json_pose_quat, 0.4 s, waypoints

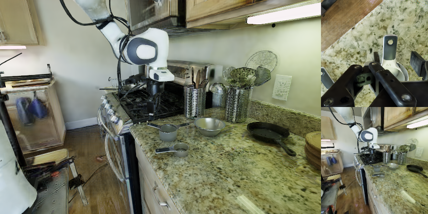R 504 112 103, -8 8 -99, 67 74 1, 51. Camera 219 -484 374, 45 83 -33, 87 -49 -4
{"arm": {"position": [0.504, 0.112, 0.103], "rotation": [0.050, -0.359, -0.932, -0.023], "gripper": 0.051}}

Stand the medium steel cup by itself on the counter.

{"arm": {"position": [0.501, 0.113, 0.056], "rotation": [0.054, -0.351, -0.935, -0.017], "gripper": 0.050}}
